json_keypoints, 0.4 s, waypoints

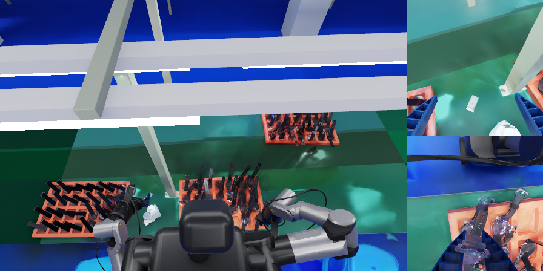R 179 -328 129, -12 12 -99, 5 99 11, 19. L 337 326 234, 78 -20 -59, -27 -96 -3, 102. Camera -85 -31 1409, 55 0 -84, -3 -100 -2
{"right": {"points": [193.6, -341.7, 247.4, 177.6, -347.3, 127.0, 179.6, -308.2, 131.3]}, "left": {"points": [243.7, 350.2, 305.1, 320.8, 267.5, 232.0, 353.7, 385.2, 235.8]}}

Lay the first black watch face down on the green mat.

{"right": {"points": [197.1, -440.8, 199.2, 181.4, -444.2, 79.5, 180.7, -416.6, 82.0]}}
